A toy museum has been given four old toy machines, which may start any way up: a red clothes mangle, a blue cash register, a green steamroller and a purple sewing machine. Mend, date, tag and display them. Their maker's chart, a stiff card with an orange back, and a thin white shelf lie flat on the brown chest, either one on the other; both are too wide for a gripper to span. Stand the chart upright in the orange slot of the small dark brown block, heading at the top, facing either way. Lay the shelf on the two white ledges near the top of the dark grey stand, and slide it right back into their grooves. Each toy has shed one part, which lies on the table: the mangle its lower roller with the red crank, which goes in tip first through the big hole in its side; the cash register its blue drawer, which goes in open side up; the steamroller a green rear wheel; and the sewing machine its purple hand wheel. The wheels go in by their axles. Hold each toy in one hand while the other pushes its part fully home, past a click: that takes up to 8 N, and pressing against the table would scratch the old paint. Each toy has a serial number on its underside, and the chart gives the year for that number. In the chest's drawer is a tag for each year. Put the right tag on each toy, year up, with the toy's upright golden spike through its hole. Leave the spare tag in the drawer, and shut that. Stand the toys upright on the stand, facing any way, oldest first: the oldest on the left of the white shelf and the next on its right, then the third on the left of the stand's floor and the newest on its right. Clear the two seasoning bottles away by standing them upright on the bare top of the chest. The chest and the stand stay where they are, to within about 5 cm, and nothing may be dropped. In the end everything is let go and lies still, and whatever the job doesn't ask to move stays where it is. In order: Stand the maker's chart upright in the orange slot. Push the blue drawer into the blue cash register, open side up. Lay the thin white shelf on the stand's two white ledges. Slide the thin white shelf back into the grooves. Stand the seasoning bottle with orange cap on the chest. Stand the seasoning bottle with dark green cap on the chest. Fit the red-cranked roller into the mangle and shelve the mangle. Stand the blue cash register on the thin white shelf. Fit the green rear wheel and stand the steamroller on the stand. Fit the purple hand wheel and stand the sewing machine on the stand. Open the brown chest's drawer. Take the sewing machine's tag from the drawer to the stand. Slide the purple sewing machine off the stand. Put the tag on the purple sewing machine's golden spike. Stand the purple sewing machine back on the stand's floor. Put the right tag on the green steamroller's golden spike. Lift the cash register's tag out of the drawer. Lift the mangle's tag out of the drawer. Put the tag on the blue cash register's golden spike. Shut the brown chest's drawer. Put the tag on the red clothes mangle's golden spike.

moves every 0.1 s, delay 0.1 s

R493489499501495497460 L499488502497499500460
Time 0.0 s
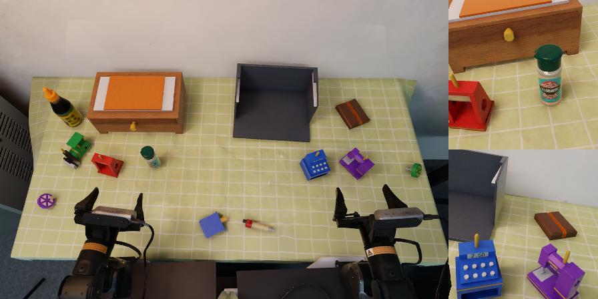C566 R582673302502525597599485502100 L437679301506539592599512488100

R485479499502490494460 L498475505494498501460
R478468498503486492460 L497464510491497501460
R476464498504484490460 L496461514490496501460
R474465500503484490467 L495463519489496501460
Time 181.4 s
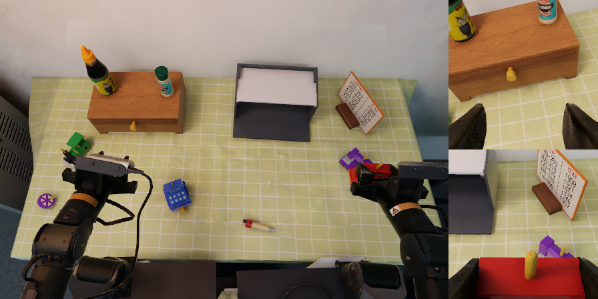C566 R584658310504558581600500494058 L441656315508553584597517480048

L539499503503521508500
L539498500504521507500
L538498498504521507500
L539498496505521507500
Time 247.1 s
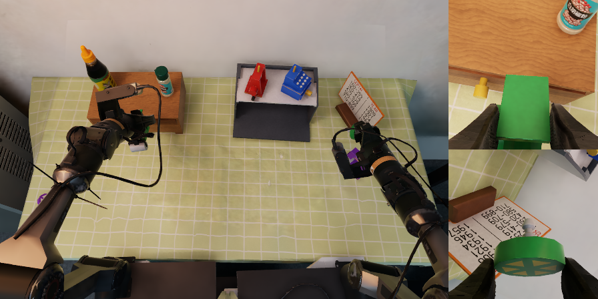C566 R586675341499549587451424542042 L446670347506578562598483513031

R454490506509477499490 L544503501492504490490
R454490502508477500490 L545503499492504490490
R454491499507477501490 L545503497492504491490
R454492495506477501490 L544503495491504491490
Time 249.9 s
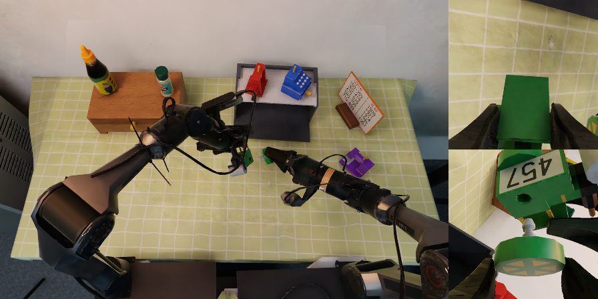C566 R528675324423528557453414479042 L511678330548587512587451508031

R500498501 L501497497
L501497497
L501497498
L500497498
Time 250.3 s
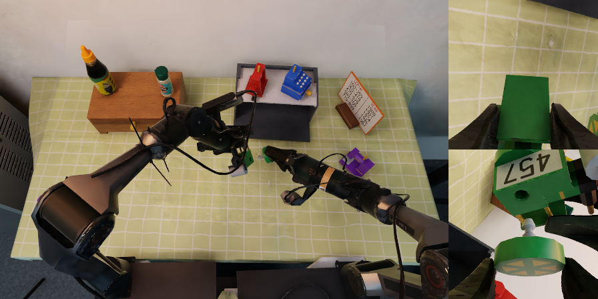C566 R528674325423528557453414479042 L511678330548587512587451509031

L500498499
hold
hold
hold
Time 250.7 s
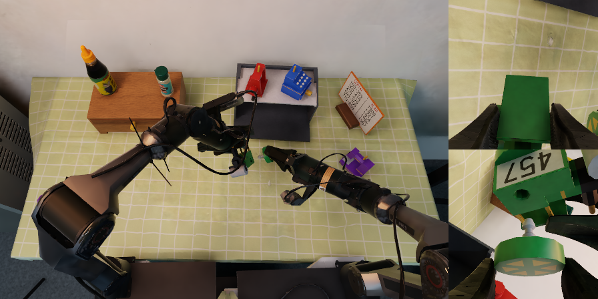C566 R528674325423528557453414479042 L511678329548587511587451509031

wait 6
R500502499502503499490
R499504498504506498490
R498506498504506498490
R498506499502504498490
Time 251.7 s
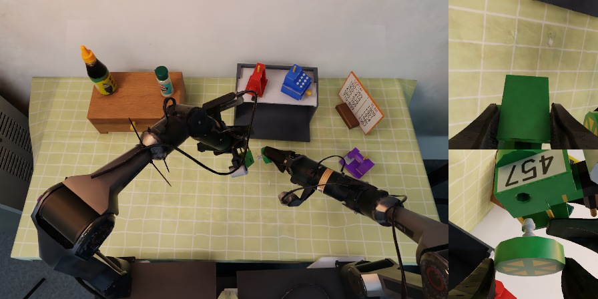C566 R527675325425527560452415478042 L511677329548587511587451509030

R497505499
R496506499
R498506499
R500507499
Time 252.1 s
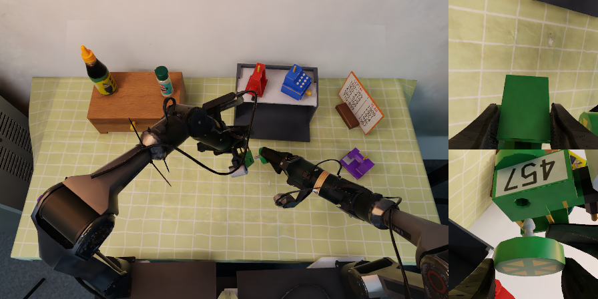C566 R526675325426526562451416477042 L511677329548587511587451509030

R501506499
R501506499
R501506498
R501506499
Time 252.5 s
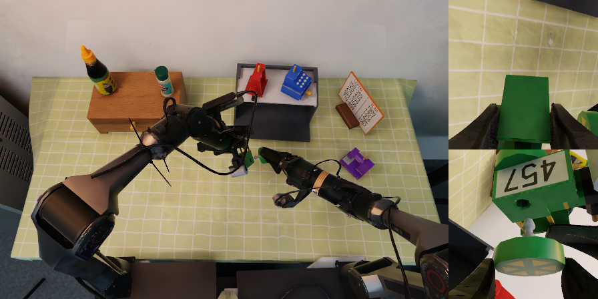C566 R526675325426526562451416477042 L511677329548587511587451509030

R501505499
R501503499
hold
hold
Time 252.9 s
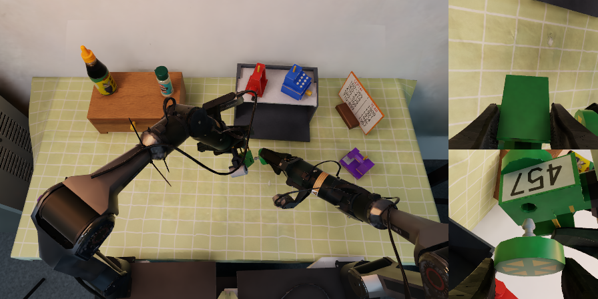C566 R526676324427527562450416478042 L511677329548587511587451509030

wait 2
R498501500
R497501500
R496502500
R496502500501501500490
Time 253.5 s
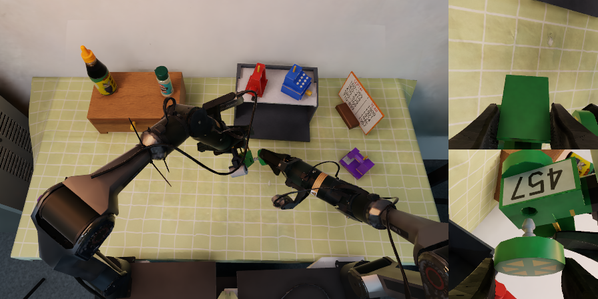C566 R525677324427528562450416478042 L511677329548587511587451509030

R496502500
R496502501
R496502501
R495501500
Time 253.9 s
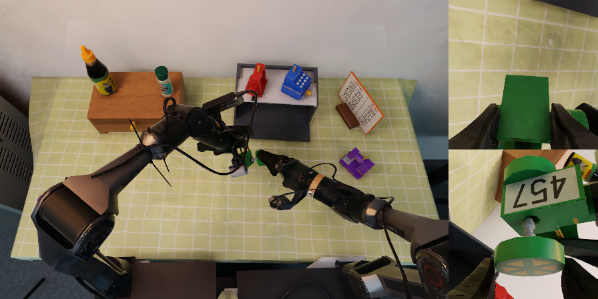C566 R524678324427528563449417479042 L511677329548587511587451509030

R495500500
R495501500
R493502500
R492503499
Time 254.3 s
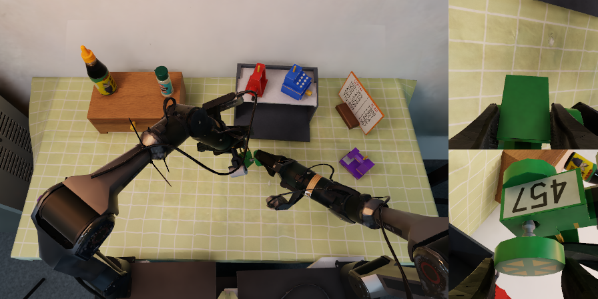C566 R523679324428528563450416479042 L511678329548587511587451508030

R493503500
R493503500
R493503500
R494503501
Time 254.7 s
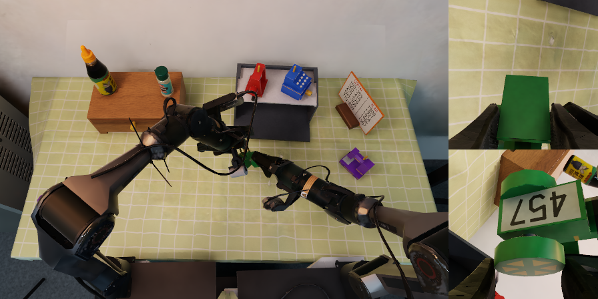C566 R521680324427527563450416479042 L511678329548587511587451508030

R494503499 L503497501500499498490
R495504498499498499490 L505494501500499497490
R495504497 L506493501500499497490
R495505496499497499490 L508491501501498496490
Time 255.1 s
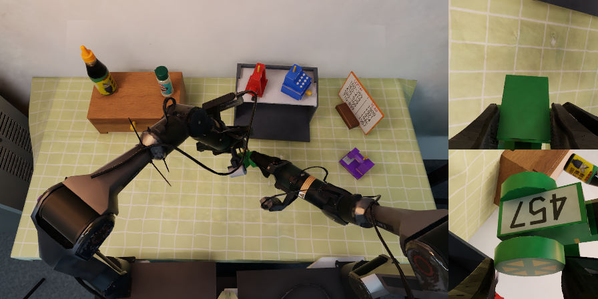C566 R520680324428527564450416479042 L511678329547587512587452508030

R495506496499497498490 L509488502501498495490
R495506496498497498490 L510487502501498495490
R495507495498497498490 L511485502502498494490
R495507494498497498490 L511484504503498494490
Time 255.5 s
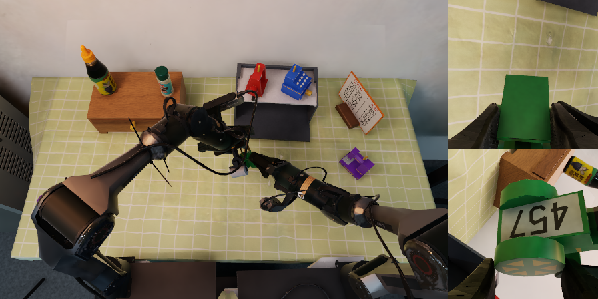C566 R519680324427527563450416479042 L511677329548587511587451508030

R495508494498497497490 L511483504503498494490
R494509493498496497490 L512481504503497493490
R494510492498496497490 L514479505503497492490
R494510492498496497490 L515478505504497492490
R493511491497495496490 L516475505504496491490
R492512489497495496490 L518473505504496490490
R492513489497495496490 L519472506504496490490
R492514488497494496490 L520469506505496489490
R491515487497493495490 L522467506505495488490
R491515486497493495490 L523466506505495488490
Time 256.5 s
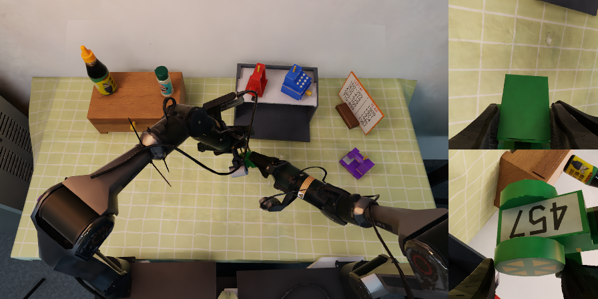C566 R519680324428527563450416480042 L511677329548587511587451508030

R491516485497493495490 L524464506505495487490
R490517484496492494490 L525461506506495486490
R490518484496492494490 L526460507506495486490
R489519483496492494490 L527458507506494485490
R489520482496491493490 L529456507506494484490
R500500500500500500490 L500500500500500500490
hold
R499502498 L503496500
R498503497 L504495500
R501501497 L503495501
R503500498 L503495500
R505499498 L503495500
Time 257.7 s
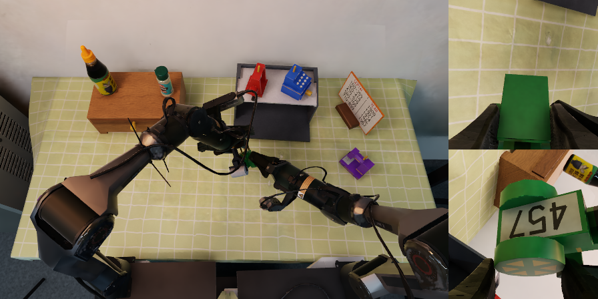C566 R519680324428527563451415480042 L511677329549587511586450508030

R507497498 L503496501
R508497498 L502497501
R509497498 L501498501
R507499498
